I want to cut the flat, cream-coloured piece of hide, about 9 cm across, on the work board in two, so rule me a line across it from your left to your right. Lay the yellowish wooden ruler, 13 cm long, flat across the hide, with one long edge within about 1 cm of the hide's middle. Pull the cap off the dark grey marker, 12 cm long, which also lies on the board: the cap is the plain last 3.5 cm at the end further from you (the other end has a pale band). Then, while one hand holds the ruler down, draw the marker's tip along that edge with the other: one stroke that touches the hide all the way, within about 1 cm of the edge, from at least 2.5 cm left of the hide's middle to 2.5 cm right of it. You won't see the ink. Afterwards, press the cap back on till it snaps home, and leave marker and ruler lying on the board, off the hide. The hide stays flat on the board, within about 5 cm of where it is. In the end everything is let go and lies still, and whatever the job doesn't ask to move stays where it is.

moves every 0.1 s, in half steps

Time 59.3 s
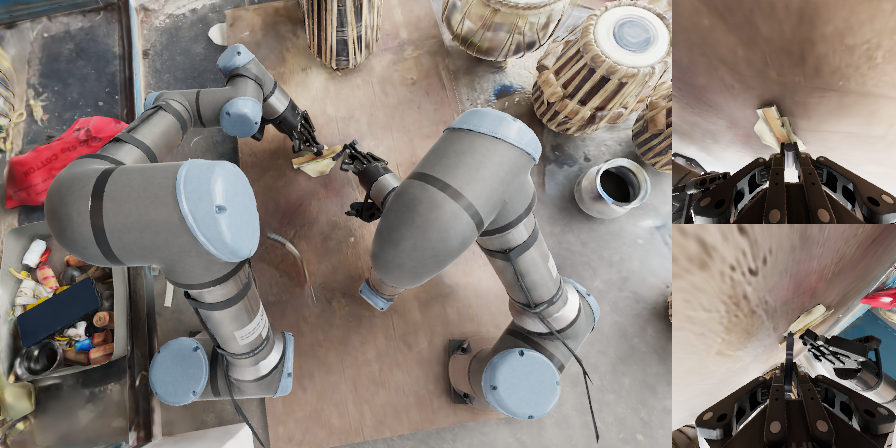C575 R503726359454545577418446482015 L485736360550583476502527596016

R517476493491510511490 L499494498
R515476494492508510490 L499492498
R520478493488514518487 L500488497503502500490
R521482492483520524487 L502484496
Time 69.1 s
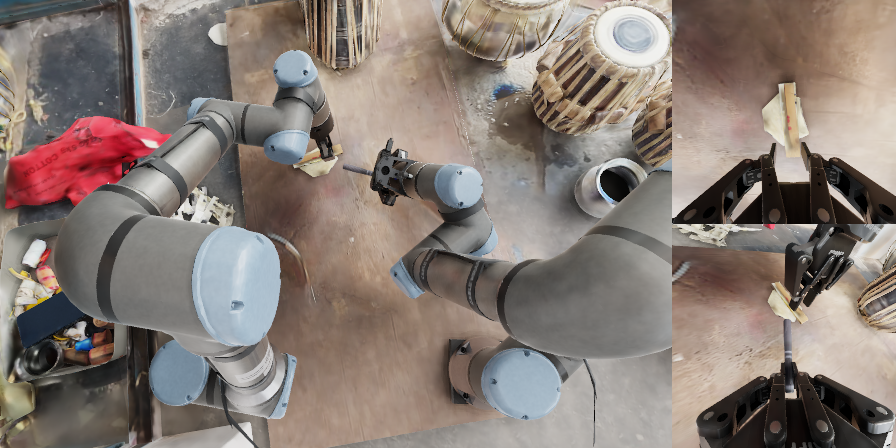C575 R521729341460583539528471592013 L491731359514599497477506597042

R499514474465518517490 L492514503496486522500
R498514477469516515490 L492514503495488518500
R498514480472516512490 L494514502496492515500
R499514481475514513490 L497512502496494512500
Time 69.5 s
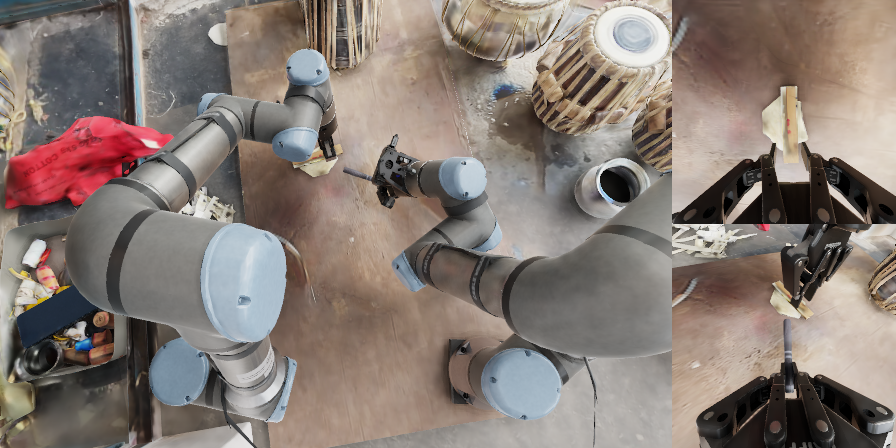C575 R521731338457585530535485592013 L490733359507600496471506596042

R498516484478512511490 L497512502497494510500
R500516486480510509490 L498512501499496508500
R499516488483508507490 L498512501499496506500
R500514493486506505490 L498510501
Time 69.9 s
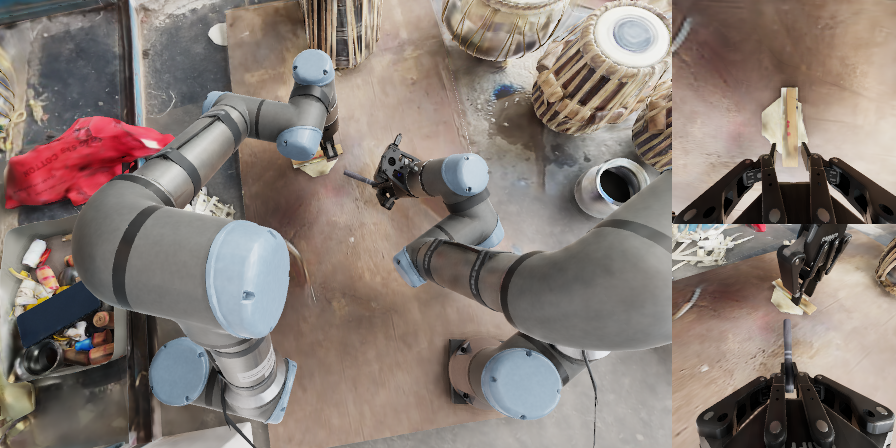C575 R521733336455585525540494592013 L490734359503600495469506595042

R501514494491506504490 L500510503
R499512496492504503490 L500510503
R500512497494504502490 L501510502
R500510497 L501508502
